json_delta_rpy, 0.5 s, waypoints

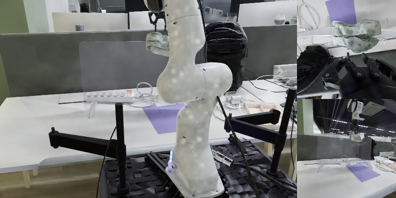R 698 -67 449, 9 1 -100, 18 98 2, 49. Camera -724 307 683, 89 -19 -40, -21 -98 0

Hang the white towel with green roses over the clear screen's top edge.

{"arm": {"position": {"x": -71.5, "y": 10.5, "z": 91.4}, "rotation": {"roll": -2.6, "pitch": -4.2, "yaw": -1.5}, "grip": 0.56}}
